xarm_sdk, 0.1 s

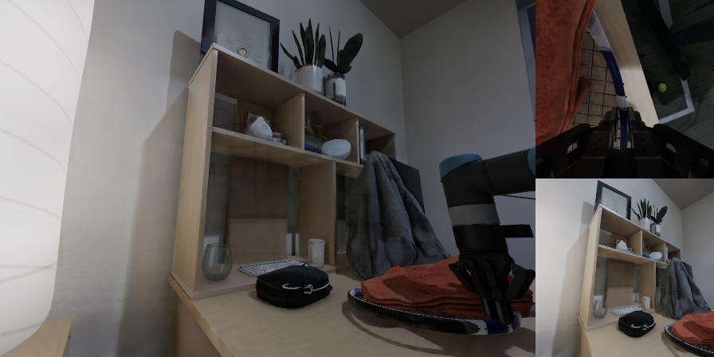R 495 -105 70, -11 9 -99, -78 61 14, 10. Camera 581 506 239, 60 -79 15, -80 -60 3
arm.set_servo_cartesian([495.2, -105.0, 70.0, 171.9, 0.2, -127.7])
arm.set_gripper_position(105)

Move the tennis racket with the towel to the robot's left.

arm.set_servo_cartesian([500.8, -88.7, 72.0, 172.4, 0.0, -126.3])
arm.set_gripper_position(0)
